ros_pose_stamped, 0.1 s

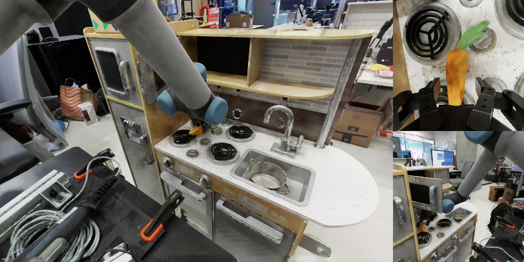R 755 137 121, 27 20 -94, -12 -96 -24, 54. Camera 195 -331 571, 63 55 -54, 63 -78 -5
pose: {position: {x: 0.7551, y: 0.1374, z: 0.1214}, orientation: {x: -0.983, y: 0.076, z: -0.127, w: 0.111}}
gripper: {position: 0.0538}

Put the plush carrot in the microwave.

pose: {position: {x: 0.7649, y: 0.1363, z: 0.1168}, orientation: {x: -0.980, y: 0.084, z: -0.130, w: 0.125}}
gripper: {position: 0.0540}
